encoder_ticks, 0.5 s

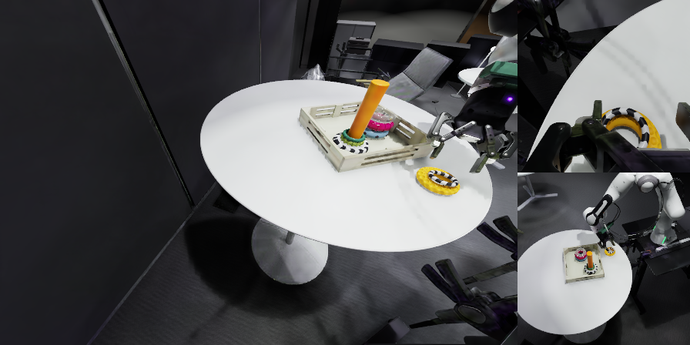R joints -10 32 -11 -119 37 105 17, 424 -33 77, -34 66 -68, 89 46 1, 72. Camera 344 496 350, 62 -30 -72, -42 -91 1
1938,2410,1922,693,2469,3248,2239,72

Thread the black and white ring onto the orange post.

1946,2417,1917,679,2452,3282,2225,73
